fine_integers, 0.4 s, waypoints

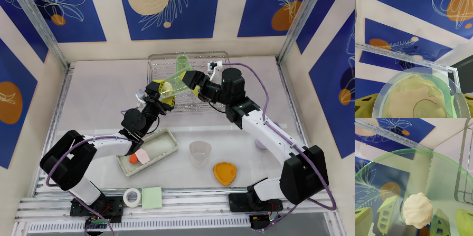R 364 -51 309, 57 80 -19, 22 -37 -90, 78. L 364 20 277, 81 -54 21, 4 43 90, 67. Camera -169 -18 968, 50 0 -86, -2 -100 -2
36389,-5060,30897,-18090,1946,-7440,7832,36382,2018,27739,10609,8697,4996,6651

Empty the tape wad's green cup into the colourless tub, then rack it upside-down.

36389,-5060,30896,-18090,1946,-7440,9300,36487,1958,28036,10739,8578,4906,2616
